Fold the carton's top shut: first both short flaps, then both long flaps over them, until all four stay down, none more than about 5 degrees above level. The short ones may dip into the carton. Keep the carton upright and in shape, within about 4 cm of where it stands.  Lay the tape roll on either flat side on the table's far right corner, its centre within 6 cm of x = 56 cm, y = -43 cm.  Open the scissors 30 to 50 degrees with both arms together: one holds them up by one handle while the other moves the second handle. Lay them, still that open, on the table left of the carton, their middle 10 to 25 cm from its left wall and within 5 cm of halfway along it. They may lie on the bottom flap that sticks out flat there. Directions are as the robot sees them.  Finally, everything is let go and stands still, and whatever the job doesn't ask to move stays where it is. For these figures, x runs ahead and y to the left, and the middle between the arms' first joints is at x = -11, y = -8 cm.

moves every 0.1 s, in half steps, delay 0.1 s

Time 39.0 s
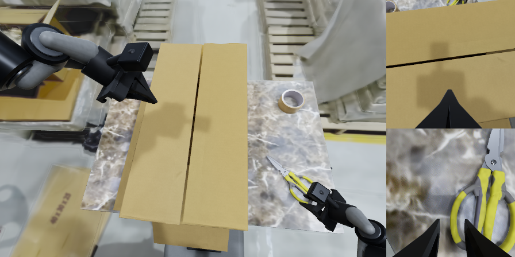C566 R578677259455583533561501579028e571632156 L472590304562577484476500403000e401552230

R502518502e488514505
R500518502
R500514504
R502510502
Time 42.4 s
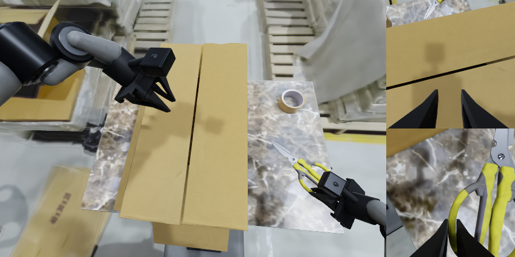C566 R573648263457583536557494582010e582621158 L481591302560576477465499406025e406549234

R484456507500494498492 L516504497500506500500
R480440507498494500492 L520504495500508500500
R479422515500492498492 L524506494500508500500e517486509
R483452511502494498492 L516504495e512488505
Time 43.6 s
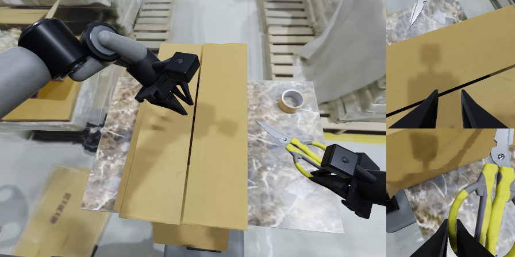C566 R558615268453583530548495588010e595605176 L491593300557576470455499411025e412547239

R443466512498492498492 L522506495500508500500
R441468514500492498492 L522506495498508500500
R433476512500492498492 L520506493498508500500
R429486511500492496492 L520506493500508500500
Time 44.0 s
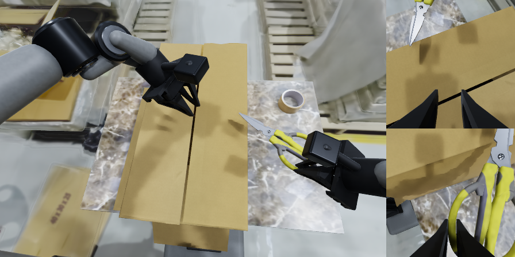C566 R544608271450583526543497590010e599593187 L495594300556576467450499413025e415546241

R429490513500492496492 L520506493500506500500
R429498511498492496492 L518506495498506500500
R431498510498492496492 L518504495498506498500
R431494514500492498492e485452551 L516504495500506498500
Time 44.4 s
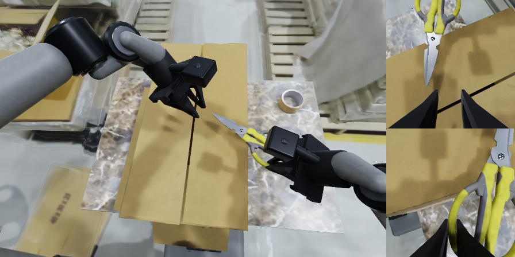C566 R532607272450584522539499592010e600583196 L497594299555576466448499415025e417546242

R431496514500492500492e481462555 L516504493
R422512509494492502492 L514504495500506500500
R420520503492490499492 L514504497
R427500511500492500492 L514504497
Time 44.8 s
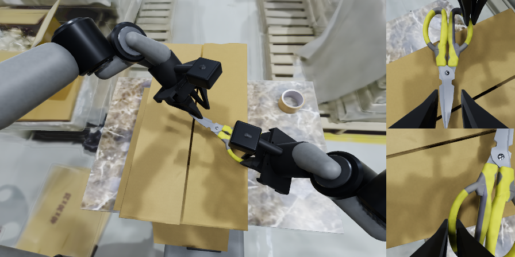C566 R518607275449584519535500594010e597573206 L499594299554576465446500416025e418546243

R433496510502492500492 L512504495498504500500
R450498505500494500492 L510502495
R458498505500494500492 L508502496
R462496506 L508502496e500512506
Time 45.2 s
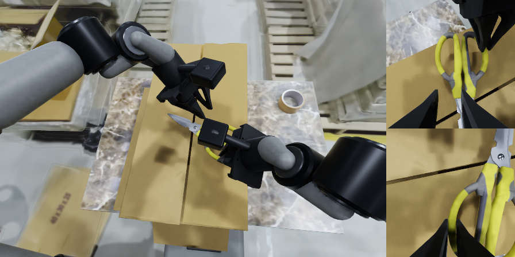C566 R506607277449585516530500595010e592566216 L501595299554576464445499417025e419547244

R464496506500496502492 L508504496498504500500e501514508
R470498504 L504506498
R476496504 L500508500
R482498501 L502506498
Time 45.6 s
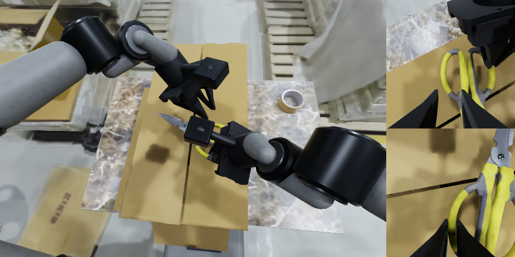C566 R502607277449585515529501596010e590564220 L502594298554575463443500418025e419548245

R484496503502498500492 L502506498
R482496503 L502506498
R480494503502496502492 L502508498
R480494501 L502506498500502502500
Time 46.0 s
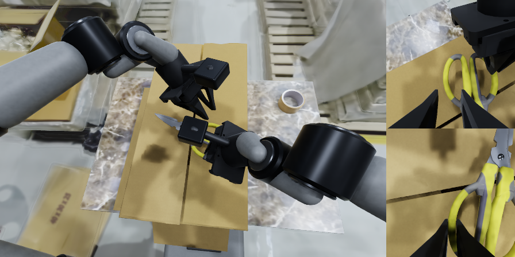C566 R499607278449585514528501596010e588562222 L502594298554576462443499418025e419548245

R484494501 L502504498
R490496501
R494494502
R494494502
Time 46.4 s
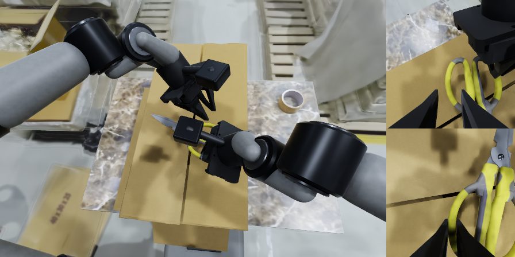C566 R498607278449585514527501596010e588562223 L502595298553576462443499418025e419548245

R494494500
R494496500
R496496500
hold
hold
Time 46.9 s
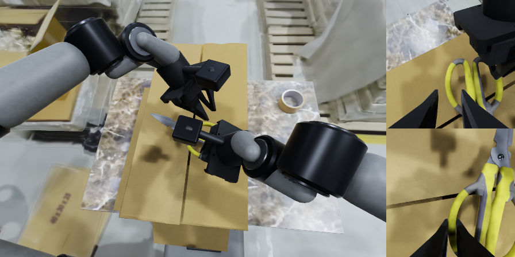C566 R497607278448584514527500596010e587562223 L502595298553576462443499418025e419548245

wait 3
L508510496502504498500
L515522489504506496500
L521530487506508494500
L521532487506508494500
L517528491504506496500
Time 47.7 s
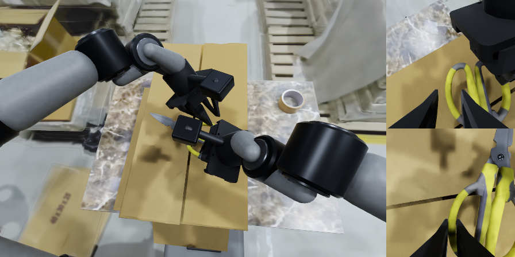C566 R497607278448584514527500596010e587562223 L505599296553576462439503421025e419550246

L512516495
L508514497e494518504
L506514500e492522504
L502516504
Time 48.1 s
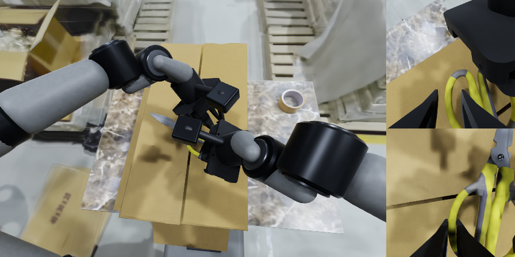C566 R497607278448584514527500596010e587562223 L508603293552576460436504424025e420552248

L501514508
L500506506
L500508504
L500510504
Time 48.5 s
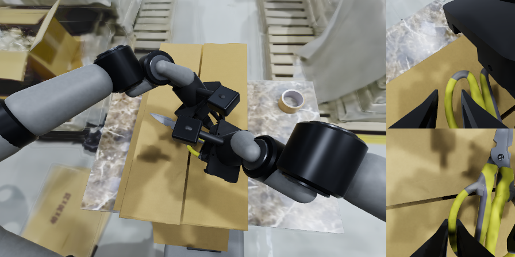C566 R497607278448584514527500596010e587562223 L508605294552576461436504423025e419554248

L502512504
L502510502
L500506502
hold
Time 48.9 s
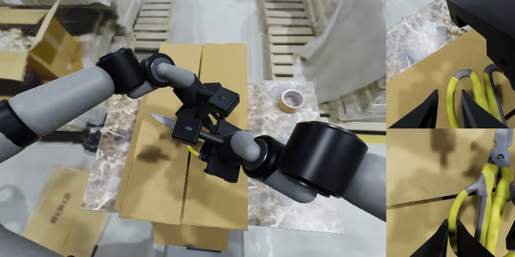C566 R497607278448584514527500596010e587562223 L508607294553576461437505423025e419555249

hold
hold
hold
hold
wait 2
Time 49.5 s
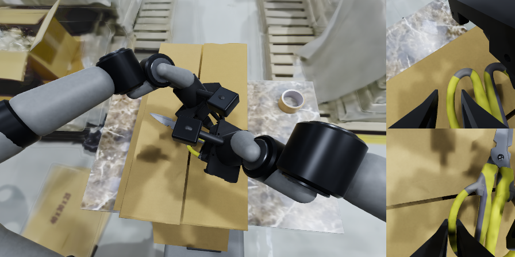C566 R497607278448584514527500596010e587562223 L508607294553576462437505422025e419555249

hold
L500500500502500498474
L500500500502500498474
L500500498500500500488
L500500498500500500491
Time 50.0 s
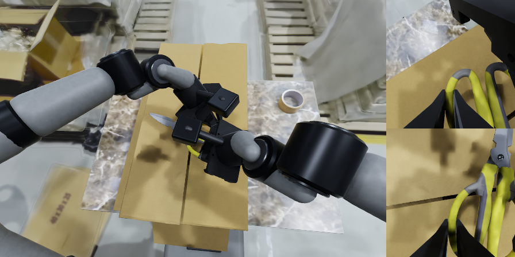C566 R497607278448584514527500596010e587562223 L508607294553576462437505422010e419555249

L500500498500500500491
L500500500500500500491
L500500500
hold
L500498506500494500491
L503500510500488500491
L501500522498476498491
L502496528498470498491
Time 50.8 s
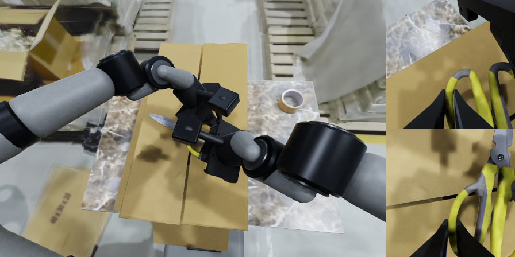C566 R497607278448584514527501596010e587562223 L509608296555576465442505419010e419554248

L498496530498466498491
L498496530498466498491
L496494530498468498491
L494494528498468498491
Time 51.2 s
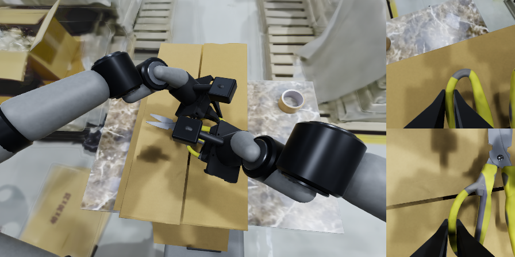C566 R497607278448584514527501596010e587562223 L508608302562575478462504407010e417554247

L492494529498466496491e486508493
L492494527498470496491e486510493
L493494518500480498491
L495494514500484498491
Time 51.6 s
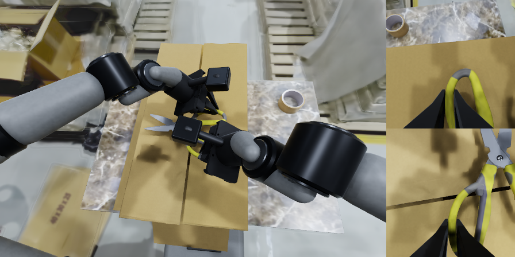C566 R497607278448584514527501596010e587562223 L506608307566575491483504402010e415554246

L495494514500484498491
L495494512500484498491
L495494512500486498491
L497494508500490498491
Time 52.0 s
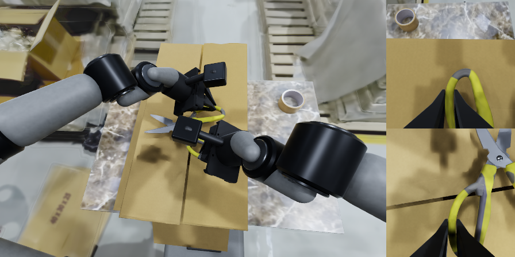C566 R497607278448584514527501596010e587562223 L505608310567574499494504400010e415554245

L497494508498490498491
L495494510500488500491
L497494508500490500491
L500494504
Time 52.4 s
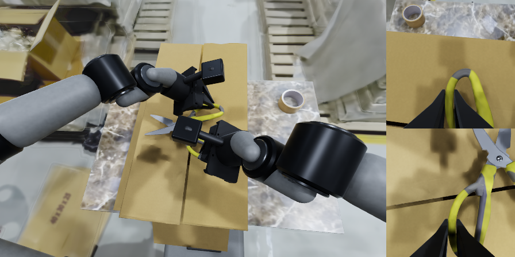C566 R497607278448584514527501596010e587562223 L504608312567574503501503400010e414554245

L500492500
L502494500
L502494500
L502494500
L502494500
L502494500
L502494500
L502494500
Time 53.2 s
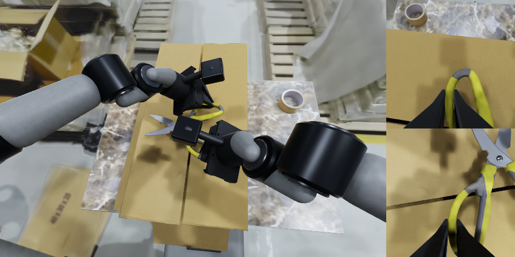C566 R497607278448584514527501596010e587562223 L504608312567574504503503400010e414554245

L502496500
L502496500
R500500500498500500517
R500498500498500500517
R512480497500502502514
R523466491 L494506502
R537456490502508506500 L492508503
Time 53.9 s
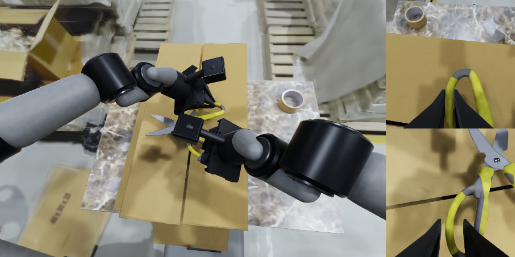C566 R498605278447584514528501596025e588562222 L505607312567574504502503400010e414554245

R542452491505512510500 L492504503500498504491
R548460491505516512500 L484504505501498508491
R545466489505514512500 L478504505501496508491
R545466489505516512500 L468502508501494508491
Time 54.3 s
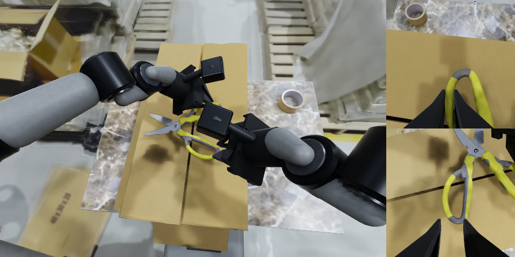C566 R507594277443579523537500593025e594567213 L503607312565576505503503400010e414553244

R548466491503516514500 L459502511501492508491
R538474492503512510500 L447502511500490506491
R530484492503510508500 L439502512502490504491
R511494491 L433502514500488502491
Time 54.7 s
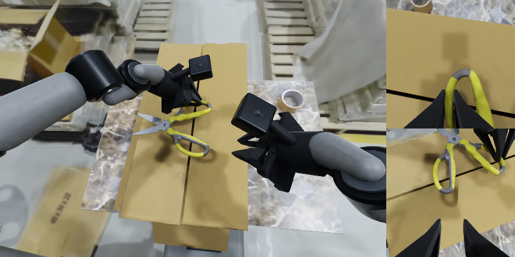C566 R515589276440574530545500589025e597571206 L495607314562578508509504400010e411553242

R506500496 L431500514500486502491
R502506496 L433500514502486502491
R500506496 L433500514502488500491
R500506496 L431502512500488500491
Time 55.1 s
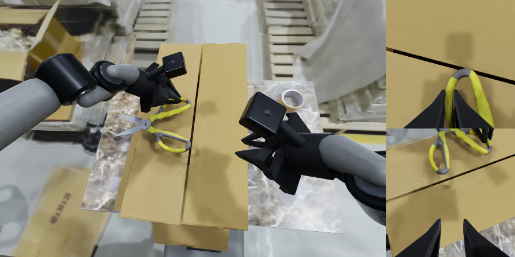C566 R516587276439572532547500589025e597573205 L481608317560579514517505402010e405556237

R500506496 L431502512500486500491
R500504496 L433500514500488500491
L433500514500488500491
L431502514500486500491
